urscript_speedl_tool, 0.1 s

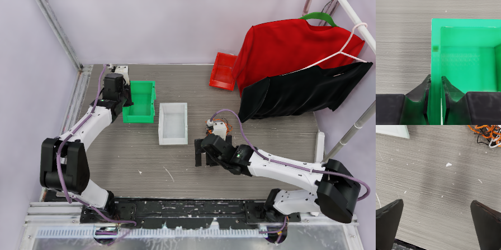R 72 871 362, -28 75 60, 96 18 22, 89. L -258 811 600, -3 59 81, 100 3 2, 10. Camera 961, -1 87 50, 100 1 0

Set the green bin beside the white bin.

speedl(in_tool([0.000, 0.000, 0.000, 0.00, 0.00, 0.00]), a=5) # right
rq_move(0) # right
speedl(in_tool([-0.097, -0.023, -0.013, 0.03, -0.06, 0.03]), a=5) # left
rq_move(255) # left
